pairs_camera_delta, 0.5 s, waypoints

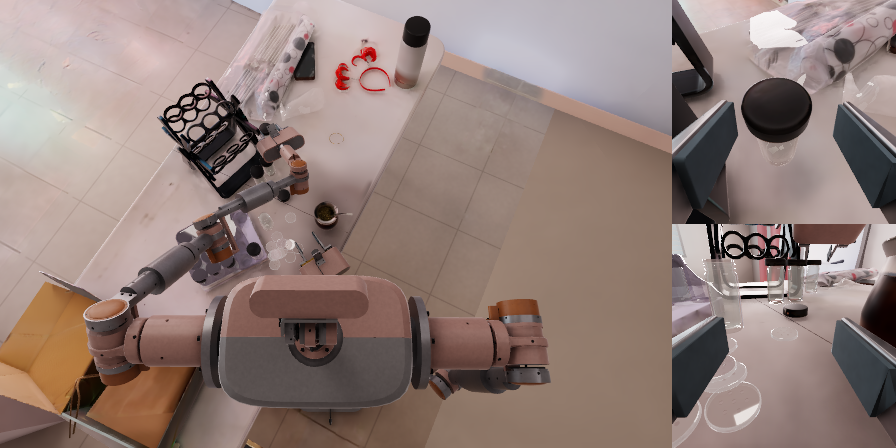R -100 57 1358, -54 -77 33, 84 -52 18, 60. L -235 -328 1439, -42 -53 74, 87 -47 16, 56. Camera 1355, -1 -33 -94

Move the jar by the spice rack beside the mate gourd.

R: position x=+1 y=+2 z=+2 rotation rx=+0.2 ry=-0.3 rz=+0.1 grip=-1 | L: position x=-14 y=-8 z=+23 rotation rx=-0.4 ry=+0.5 rz=+0.0 grip=+1
